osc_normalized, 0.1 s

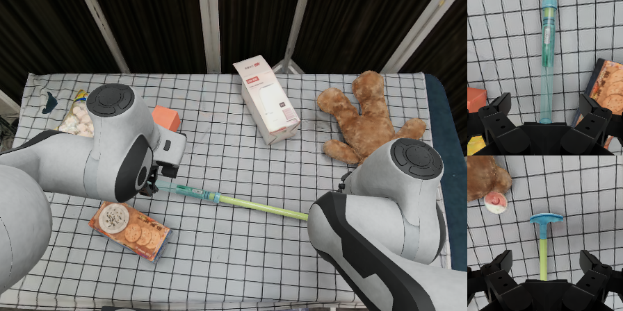R 326 -238 138, -2 0 -100, -99 14 2, 85. L 391 200 136, 0 0 -100, -99 12 0, 85. Camera 159 3 846, 38 2 -92, 8 -100 1

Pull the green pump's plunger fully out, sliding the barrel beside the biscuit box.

[0.001, 0.001, -0.002, 0.000, 0.000, 0.000, -1.00, 0.002, -0.002, -0.003, 0.000, 0.000, 0.000, -1.00]
